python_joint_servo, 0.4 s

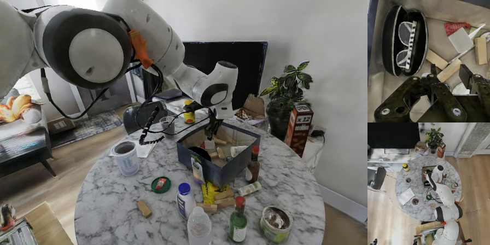R joints -17 50 13 -79 8 133 75, 751 -58 144, 10 24 -97, 99 -2 10, 41. Camera 158 -406 587, 66 58 -47, 62 -78 -8
arm.servo_j([-0.303, 0.870, 0.219, -1.379, 0.137, 2.324, 1.308])
arm.gripper.move(0.041)

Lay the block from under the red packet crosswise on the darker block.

arm.servo_j([-0.212, 1.119, 0.178, -1.008, -0.127, 2.212, 0.866])
arm.gripper.move(0.088)
